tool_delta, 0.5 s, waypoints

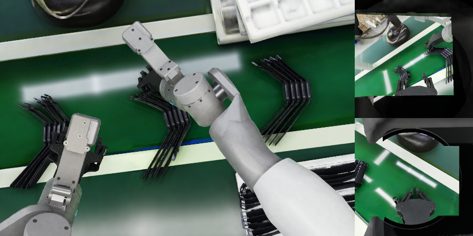R -124 827 296, -46 75 47, 72 1 69, 11. L -226 711 127, -5 70 71, 92 30 -24, 56. Camera 847, -7 97 22, 100 7 0

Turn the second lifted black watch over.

R499502500500500500499 L500502500499500500501
